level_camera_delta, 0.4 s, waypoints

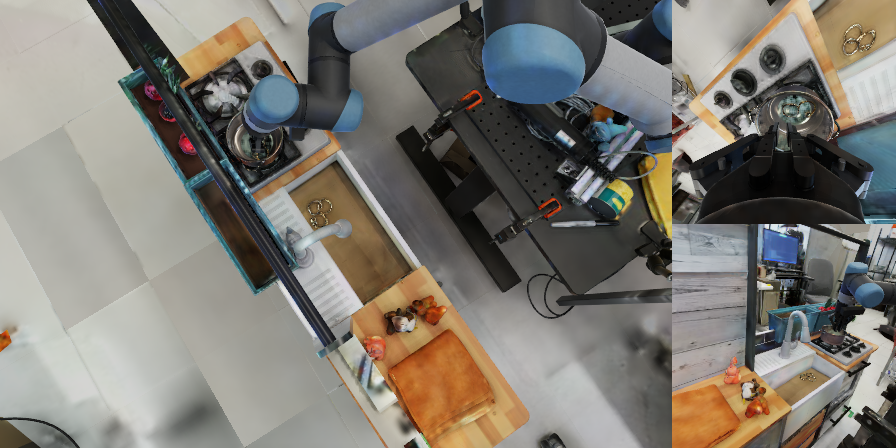R -170 1193 387, -26 96 14, -1 14 -99, 14. Camera 1411, 0 99 15, 100 0 0

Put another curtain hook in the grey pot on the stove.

R542471462495493501507
